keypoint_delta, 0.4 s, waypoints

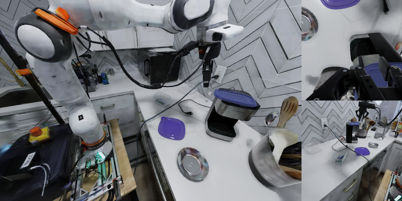R 252 191 405, 22 98 -2, 46 -8 89, 31. Camera 515, -1 57 82, 100 2 0

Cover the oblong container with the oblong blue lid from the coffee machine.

R599480428487505511502498512
